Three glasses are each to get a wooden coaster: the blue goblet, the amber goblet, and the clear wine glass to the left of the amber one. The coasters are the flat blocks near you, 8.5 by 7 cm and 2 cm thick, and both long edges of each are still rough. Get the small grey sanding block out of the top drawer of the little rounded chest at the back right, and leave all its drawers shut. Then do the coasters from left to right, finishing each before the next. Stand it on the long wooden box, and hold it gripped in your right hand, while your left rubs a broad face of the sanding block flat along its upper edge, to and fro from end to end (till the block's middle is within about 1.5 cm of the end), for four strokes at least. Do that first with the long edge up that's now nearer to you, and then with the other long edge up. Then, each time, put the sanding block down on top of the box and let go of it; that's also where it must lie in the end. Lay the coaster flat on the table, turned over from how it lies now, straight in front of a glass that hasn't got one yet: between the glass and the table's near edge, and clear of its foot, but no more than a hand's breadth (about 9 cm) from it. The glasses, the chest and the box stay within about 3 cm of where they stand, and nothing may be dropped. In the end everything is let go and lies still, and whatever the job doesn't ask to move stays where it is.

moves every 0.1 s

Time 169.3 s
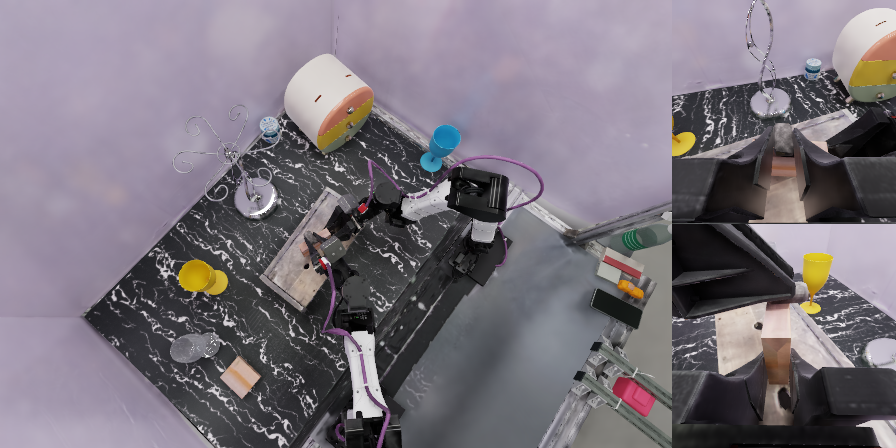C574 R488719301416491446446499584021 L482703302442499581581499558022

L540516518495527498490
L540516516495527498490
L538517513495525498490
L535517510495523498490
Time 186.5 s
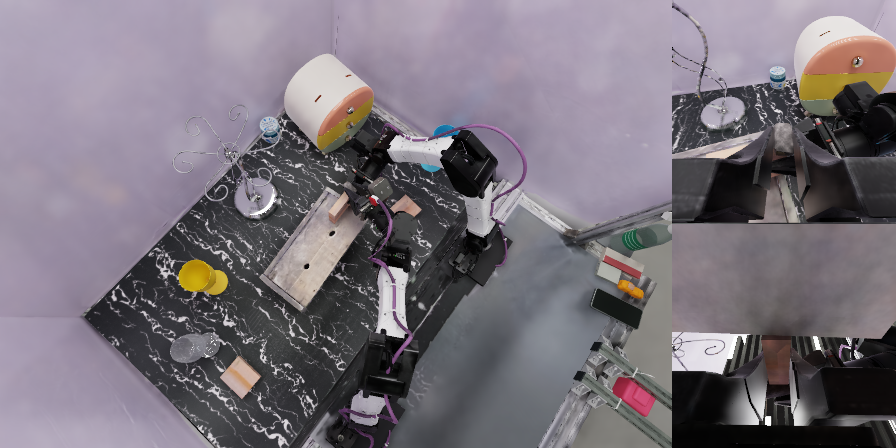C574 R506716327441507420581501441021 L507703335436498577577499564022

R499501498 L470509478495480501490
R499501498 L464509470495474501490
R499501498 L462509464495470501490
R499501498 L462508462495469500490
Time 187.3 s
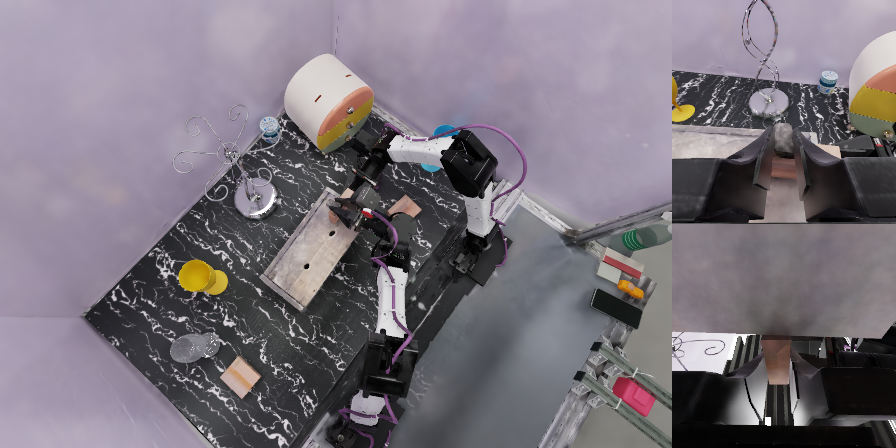C574 R506716327441507420581501441021 L495703322412498547547497588022

R499501498 L478506463497474499490
R499501498 L483506468498478499490
R499501498 L497504489500492499490
R499501498 L510502509503505499490
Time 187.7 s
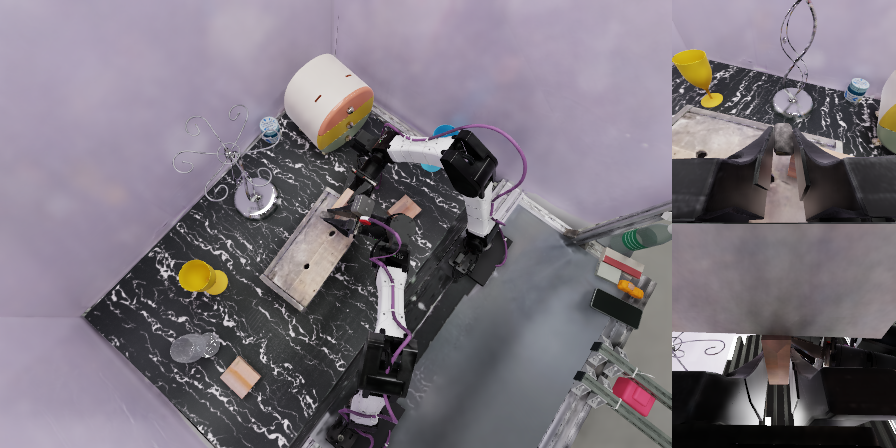C574 R506716327441507420581501441021 L492703315405499532532495595022

R499501498 L512502514502509500490
R499501498 L518501525502516501490
R499501498 L524501533501522501490
R499501498 L529501538501527502490
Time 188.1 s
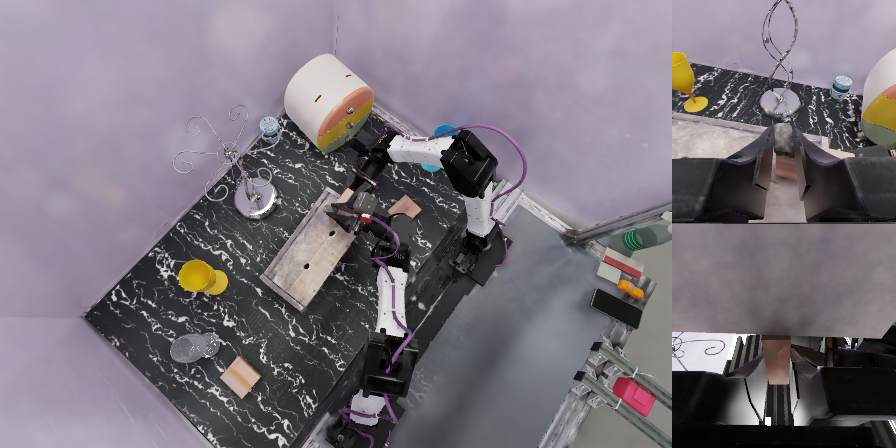C574 R506716327441507420581501441021 L494703320410498543543493590022

R499501498 L531501539500529502490
R499501498 L531502538499529502490
R499501498 L531504535498528502490
R499501498 L531505532497527502490
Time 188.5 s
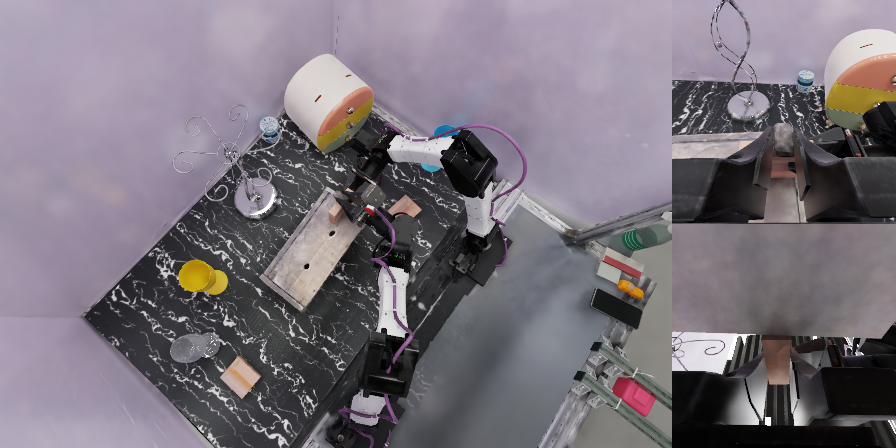C574 R506716327441507420581501441021 L500702328421497562562494579022

R499501498 L532505529497526502490
R499501498 L530505525498523502490
R499501498 L527504521498520501490
R499501498 L507506508496507502490
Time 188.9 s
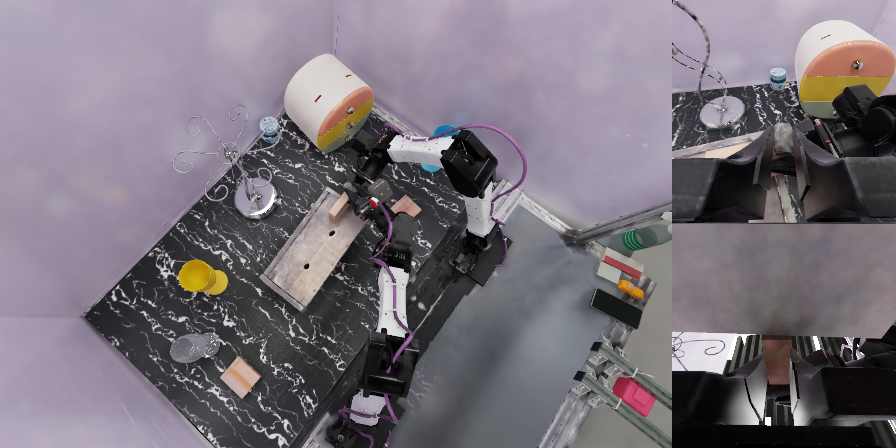C574 R506716327441507420581501441021 L507703335436496577577496564022

R499501498 L487508495494495502490
R499501498 L482509491494492502490
R499501498 L473509482493484502490
R499501498 L464510473493476502490
R499501498 L458510464493470501490
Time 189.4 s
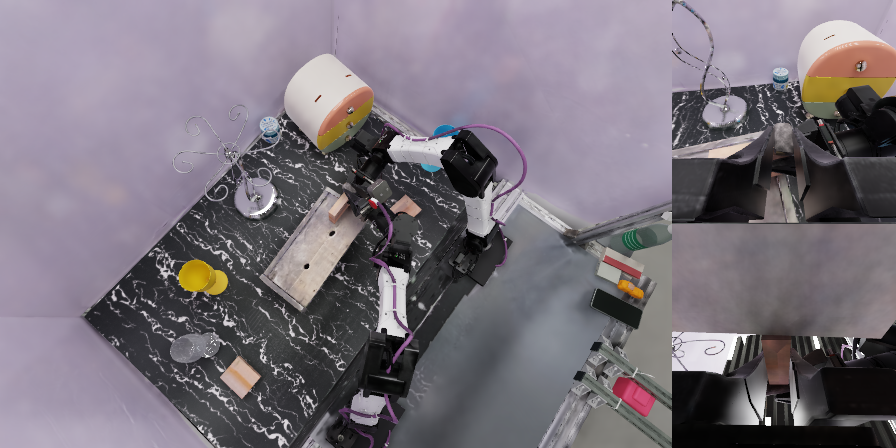C574 R506716327441507420581501441021 L505703334432497573573496568022

R499501498 L456509459493466501490
R499501498 L459509456493466500490
R499501498 L461508454493466500490
R499501498 L465508454494466500490
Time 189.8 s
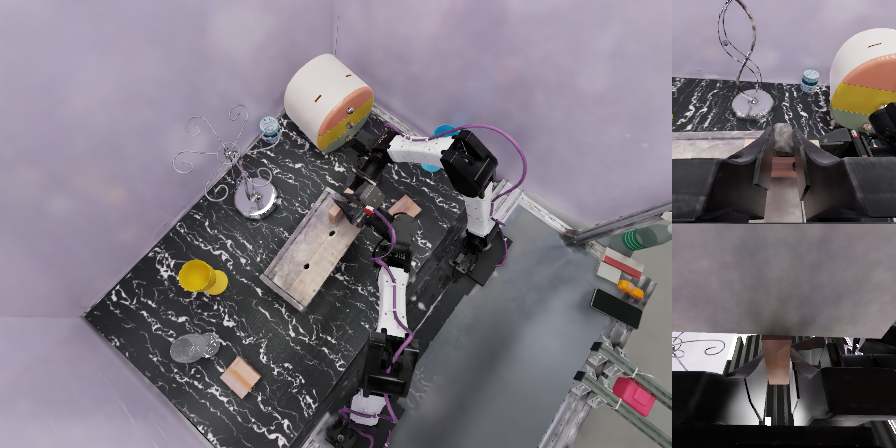C574 R506716327441507420581501441021 L499703326418497557557494582022

R499501498 L466507452494466500490
R499501498 L471507455494469500490
R499501498 L477506462495474499490
R499501498 L493505484498489499490
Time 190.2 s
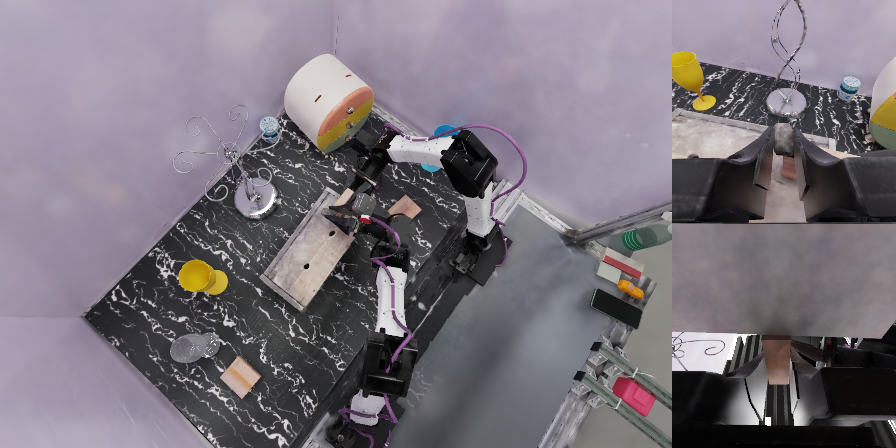C574 R506716327441507420581501441021 L492703317407498537537495593022

R499501498 L509502506501504499490
R499501498 L511501512501508500490
R499501498 L518500524502516500490
R499501498 L525500534502523501490
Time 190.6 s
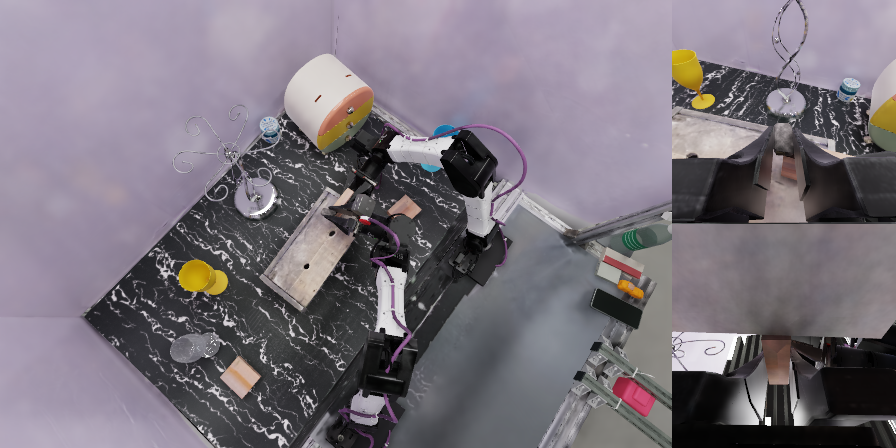C574 R506716327441507420581501441021 L493703318408498538538493592022

R499501498 L529500538500527502490
R499501498 L532501540499529502490
R499501498 L537501544498534503490
R499501498 L537502541498532503490
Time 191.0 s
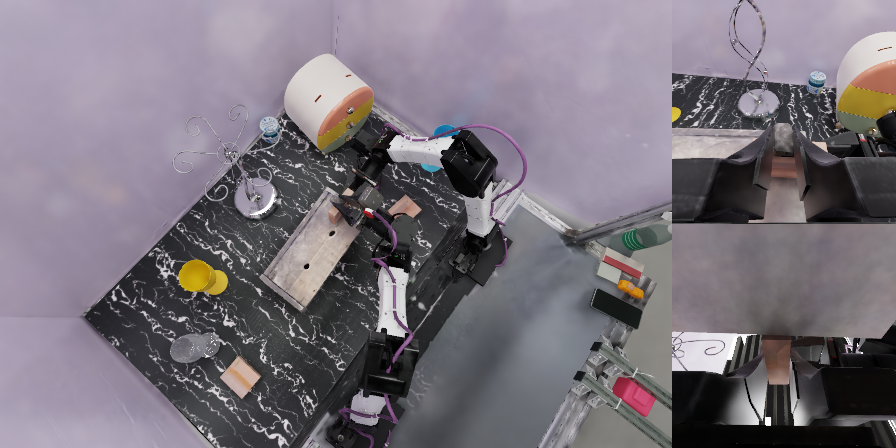C574 R506716327441507420581501441021 L498703325417497555555493583022

R499501498 L534503535498529502490
R499501498 L532503531498527502490
R499501498 L530504526498524501490
R499501498 L528504522498521501490
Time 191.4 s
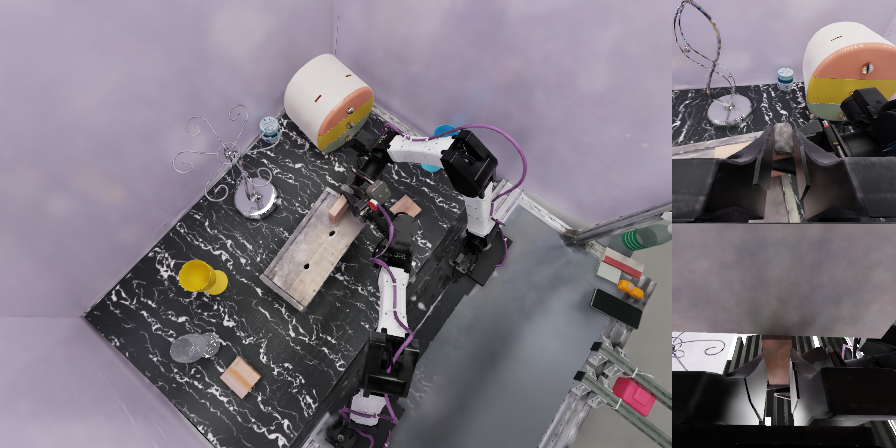C574 R506716327441507420581501441021 L506703334433496574574496567022

R499501498 L508506509496509501490
R499501498 L489508497494497502490
R499501498 L483509493494493502490
R499501498 L476509484493486502490
R499501498 L465510475492478502490
